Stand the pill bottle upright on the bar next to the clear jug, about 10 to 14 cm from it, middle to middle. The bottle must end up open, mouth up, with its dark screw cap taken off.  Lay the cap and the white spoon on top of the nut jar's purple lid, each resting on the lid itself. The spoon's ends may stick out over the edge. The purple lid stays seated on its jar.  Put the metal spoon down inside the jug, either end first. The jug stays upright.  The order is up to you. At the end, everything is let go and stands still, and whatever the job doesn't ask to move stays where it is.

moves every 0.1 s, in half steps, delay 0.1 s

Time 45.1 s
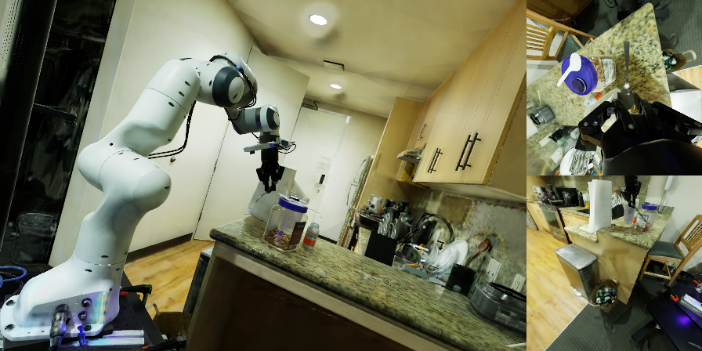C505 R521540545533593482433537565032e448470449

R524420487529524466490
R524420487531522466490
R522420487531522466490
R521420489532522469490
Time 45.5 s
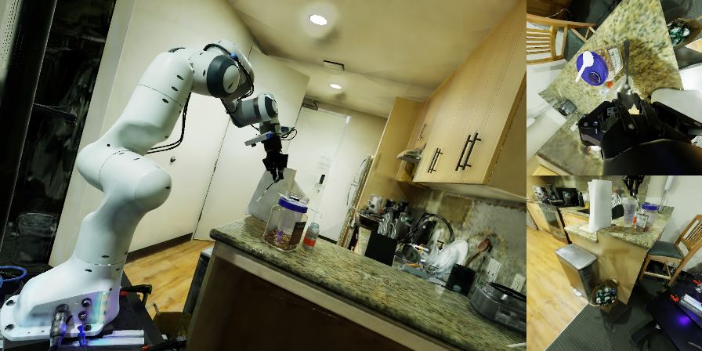C505 R525526545547587490448537577032e444467444

R519420488534520469490
R521420489534520469490
R523422489536518470490
R527424490536518470490
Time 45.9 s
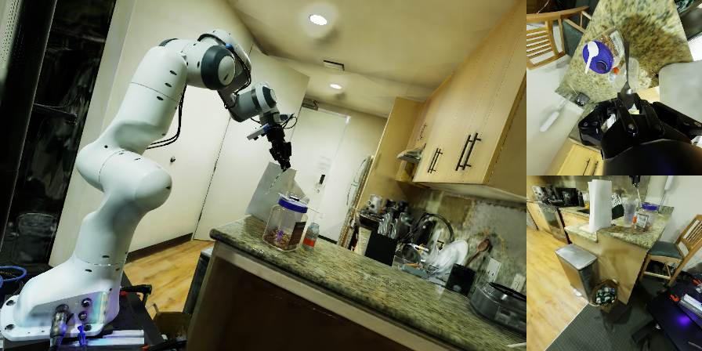C505 R530513546561579497463531588032e441464438

R531426493538516472490
R540434495538516472490
R548442499537514474490
R534468496527508482490
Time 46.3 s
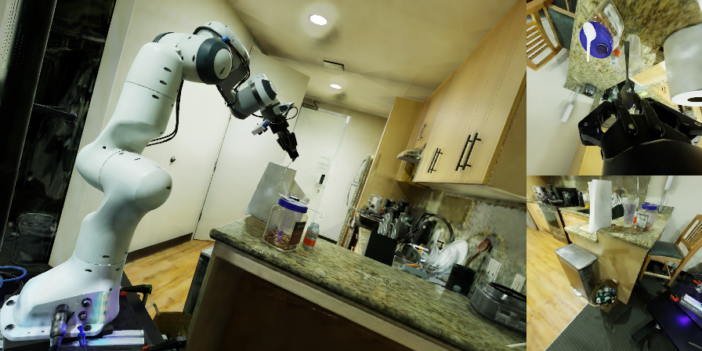C505 R535500546573569505476519595032e439462434

R518490494516504492490
R506504493507500498490
R500508492
R500508492
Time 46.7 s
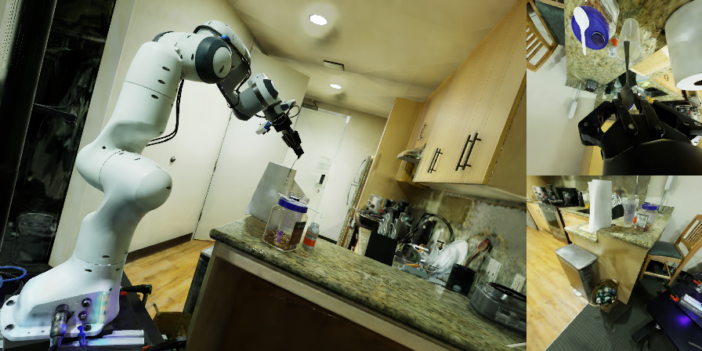C505 R539496547576564507480512597032e439462433

R500508492
R500506492
R500504492
R499502494
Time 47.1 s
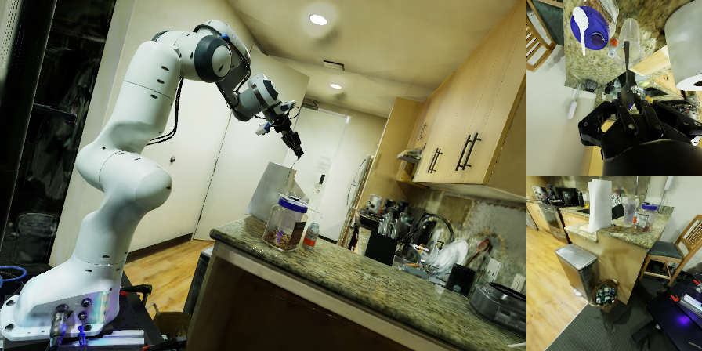C505 R539497546576564508480512597032e438462433

hold
hold
hold
hold
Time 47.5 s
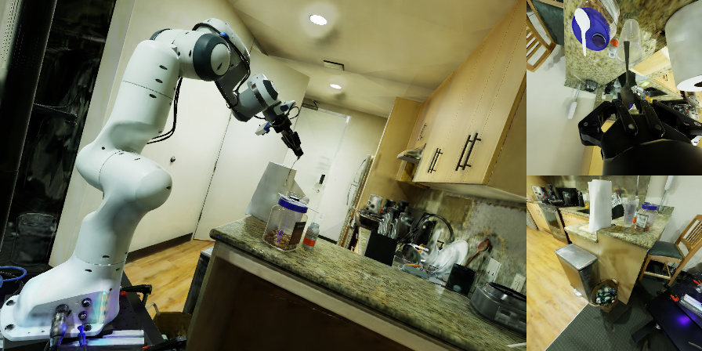C505 R538497545576564509479512597032e438461431

hold
R519492507504500499490
R534486510509502498490
R562486515514502495490
R581488522516502494490
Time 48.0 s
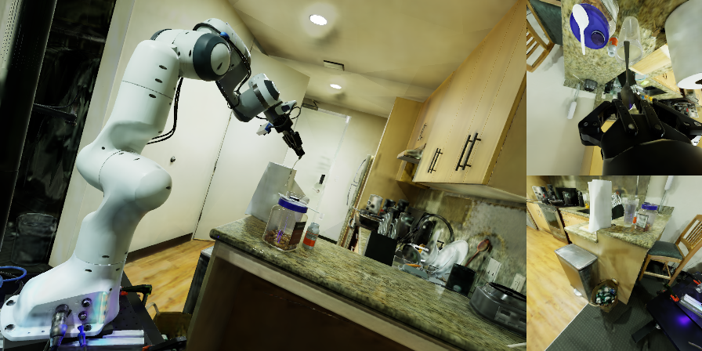C505 R540496545577563510479509597032e438461432

R582512526516502494490
R577538531516504494490
R554566530511504498490
R533584527505502503490
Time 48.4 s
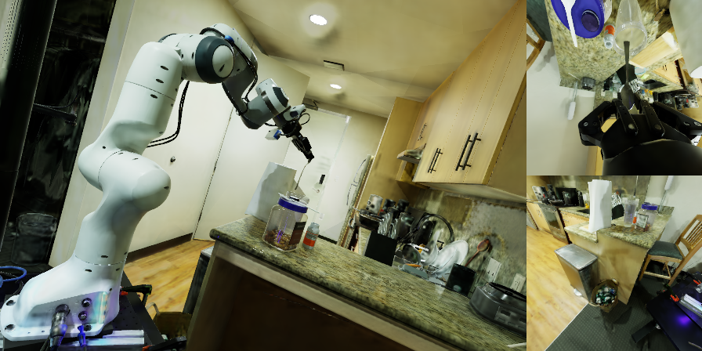C505 R550497546579560514480503598032e441462433

R518594521502500507490
R511594515500500508490
R508594508498500508490
R509594506498502508490
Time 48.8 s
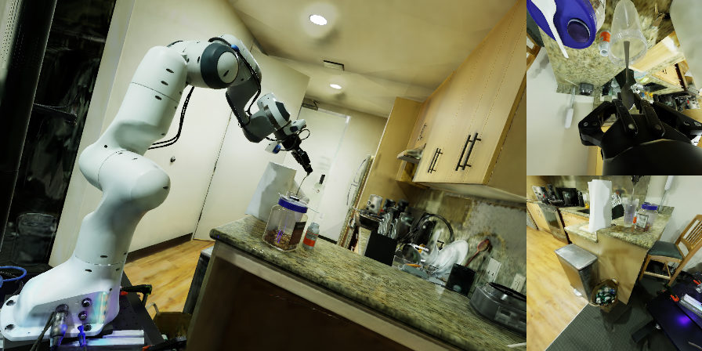C505 R554510549577562515481500598032e444464436

R509594506498502508490
R510592509498500508490
R510566509
R511558507
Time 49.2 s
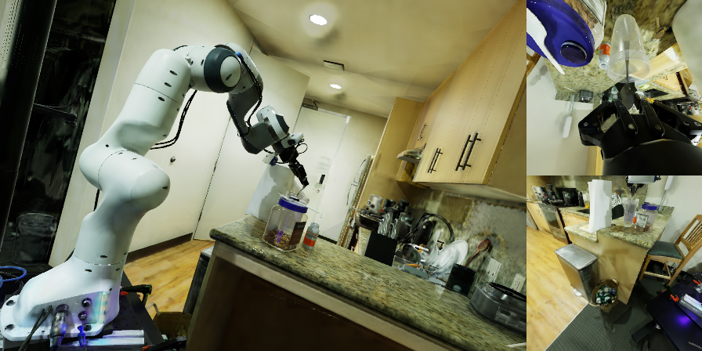C505 R554526549574566514481500598032e447465439

R509550506501502504490
R507548506
R507542506
R509536506500500502490
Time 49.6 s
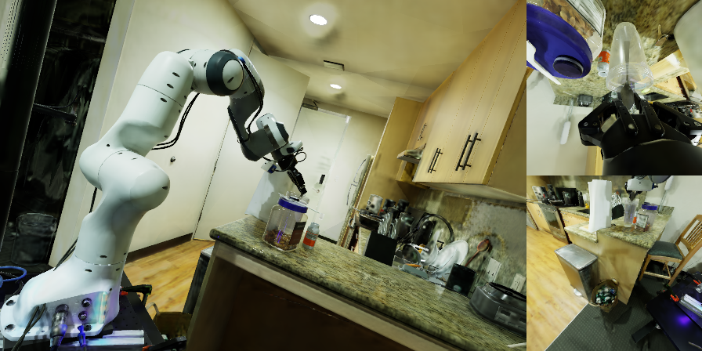C505 R555534549573567514481500598032e448466441

R509530506
R509526506
R509524506500500502490
R507522506
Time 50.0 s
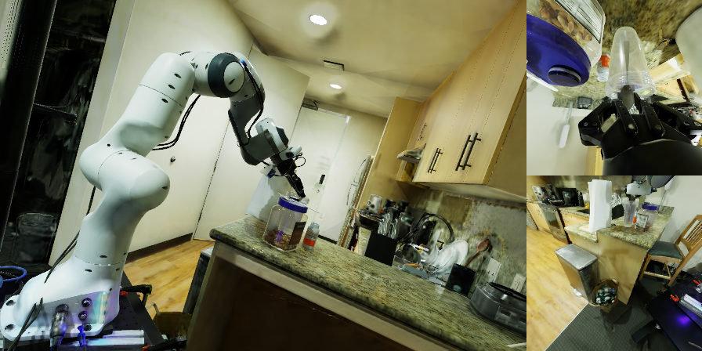C505 R555538549572568514481500598032e449467442

R509522506
R507520506
R507514506
R507508506
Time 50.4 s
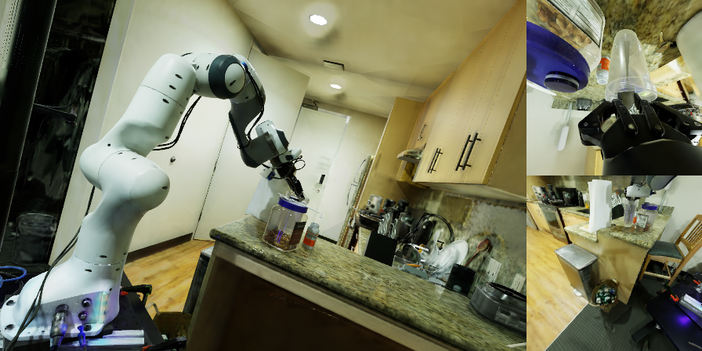C505 R555541549571569514480500598032e450468443

R507504506
R507502506
R507502506
R507500506
R506498508
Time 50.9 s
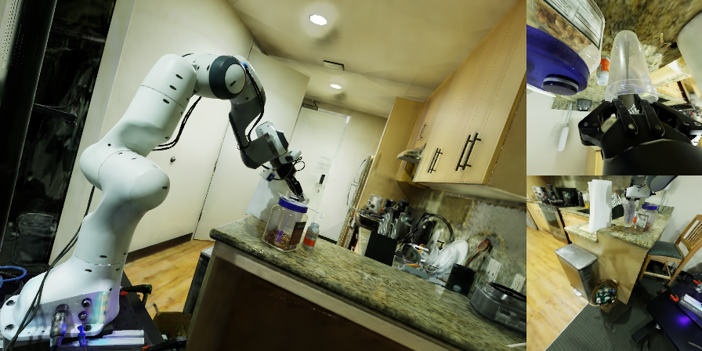C505 R555542549571569514481500598032e450468443

R504496507
R504496507
R503498505
hold
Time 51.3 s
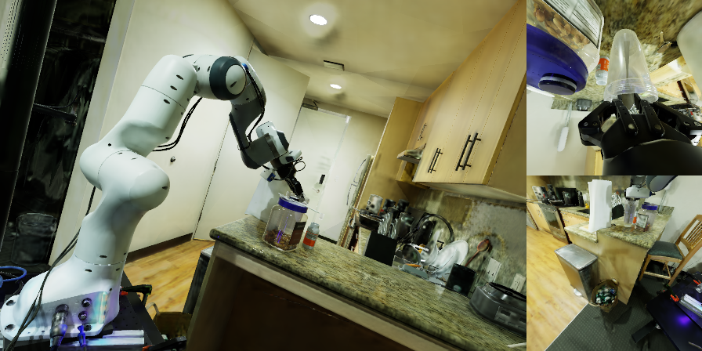C505 R556542550571569514481500598032e450468443

hold
hold
hold
hold
R499500498500502502514
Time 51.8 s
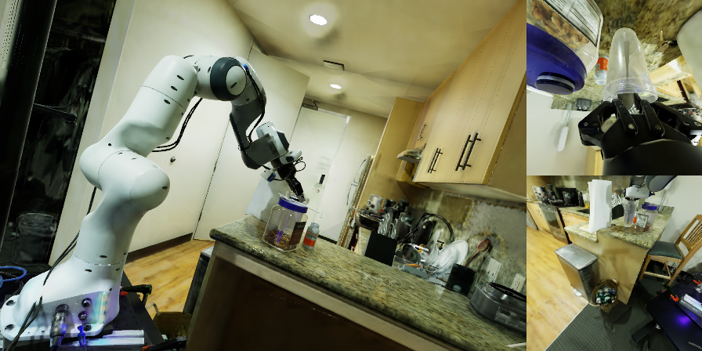C505 R556542550571569514481500598032e451468444

R499500498500502502510
R499500498500502502510
hold
R497492497
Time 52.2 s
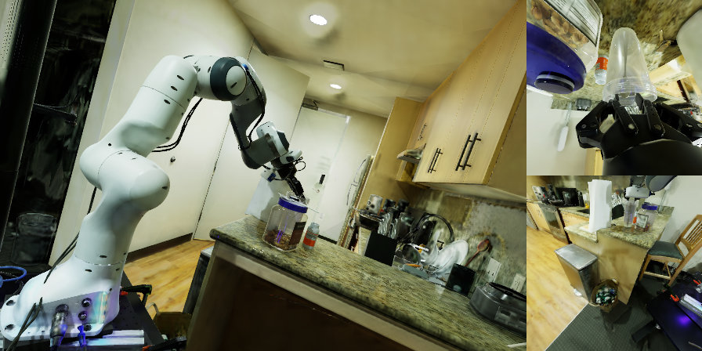C505 R556541550571568514481499598042e451468444

R497482497
R497466497
R495452497
R489438495498500501519
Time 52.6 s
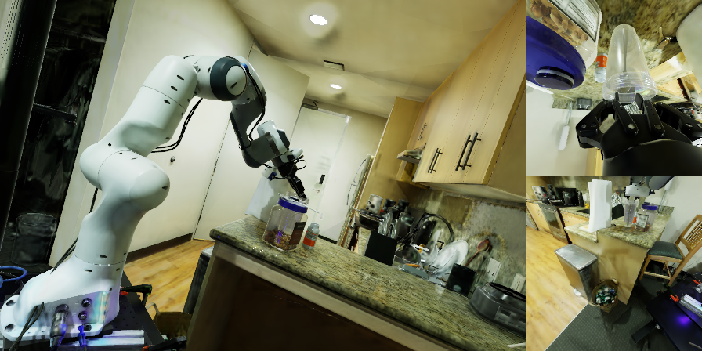C505 R557539551572568514482499598042e451468444

R482428491495498503519
R472424489495498503540
R464424487495498503532
R462434487497498503523
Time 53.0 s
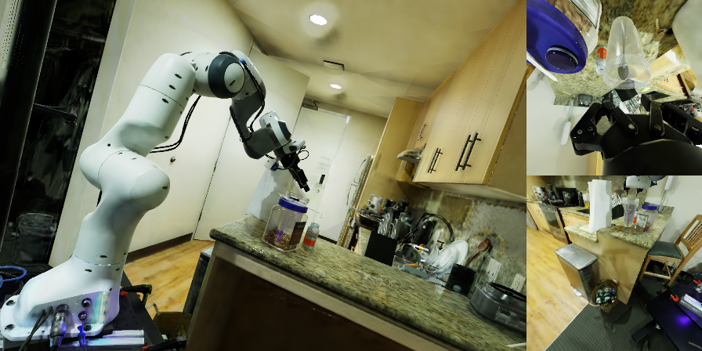C505 R556529551572567514482499598069e449467442

R460444486497498503514
R468466486497498505500
R479484487495498505500
R484496488495498505500
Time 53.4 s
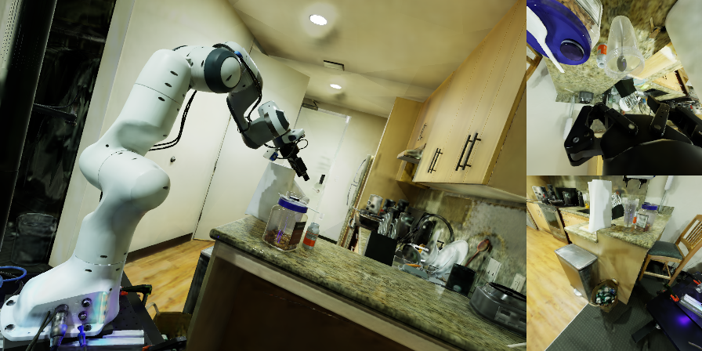C505 R553520550573567514482498598087e446465439

R488502491495496505500
R488502491497496505500
R487502493497496503500
R490500491
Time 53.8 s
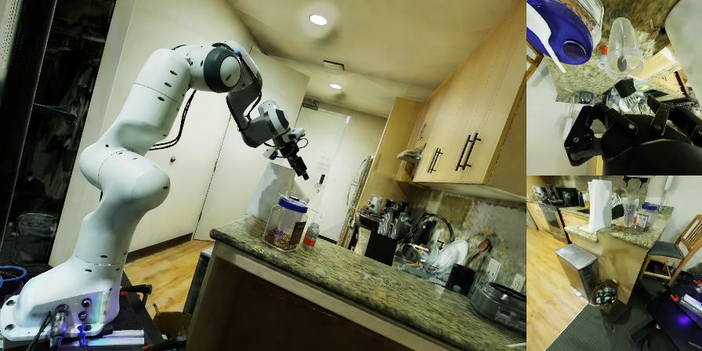C505 R552520550572568514482499598087e446465439

R492500492
R494502490
R496504491
R498504493
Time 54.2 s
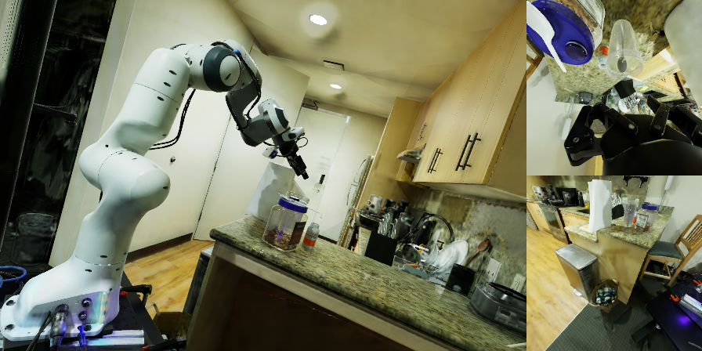C505 R551520550571569514481500598087e446465438

R499502496
hold
hold
hold
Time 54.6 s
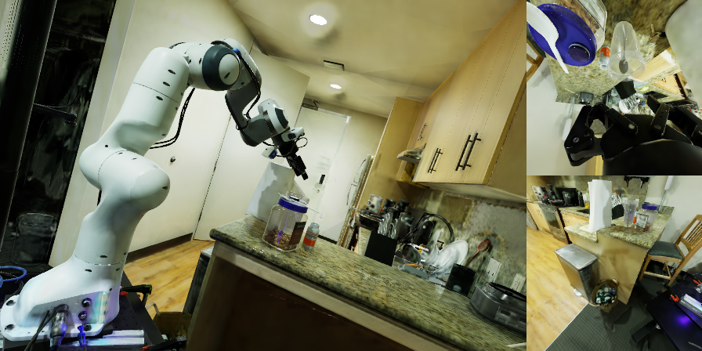C505 R551520549571569514481500598087e445464438

R501500504
R501500504
R501500504
R503500505
R503500503
R503500503
R503500505
R503500505
R501500504
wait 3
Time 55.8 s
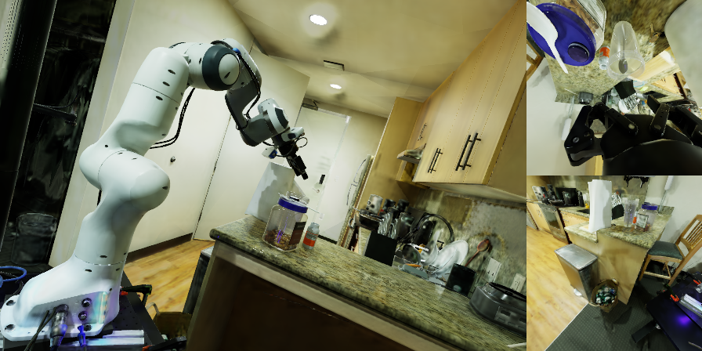C505 R551520549571569514481500598087e445464438

hold
hold
hold
hold
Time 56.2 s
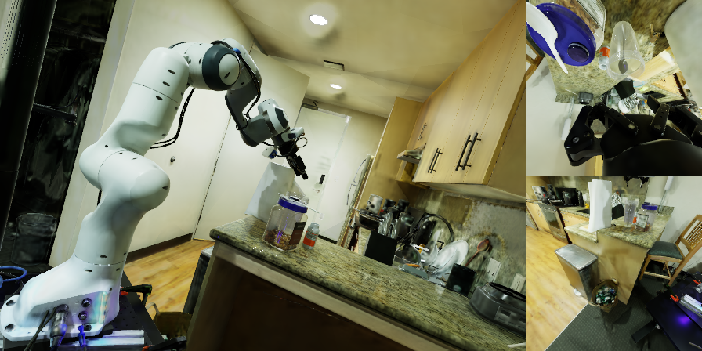C505 R551520549571569514481500598087e445464438

done
